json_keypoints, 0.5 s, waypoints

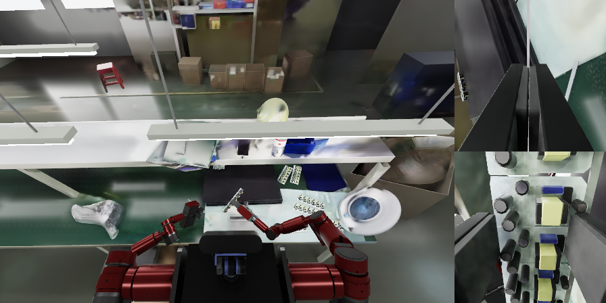R 453 -27 176, 71 71 0, 31 -31 -90, 41. L 454 196 84, 56 -55 -62, -54 33 -77, 0. Camera -117 -2 1258, 68 1 -73, 0 -100 -2
{"right": {"points": [368.1, -112.1, 175.4, 443.6, -17.9, 203.0, 462.5, -36.7, 148.3]}, "left": {"points": [387.0, 262.1, 158.5, 448.3, 199.4, 76.0, 459.4, 192.8, 91.7]}}

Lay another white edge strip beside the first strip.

{"right": {"points": [368.3, -112.8, 174.9, 453.3, -28.2, 185.4, 453.4, -28.2, 165.4]}, "left": {"points": [395.6, 271.9, 113.2, 453.9, 223.4, 19.7, 465.0, 214.1, 33.6]}}
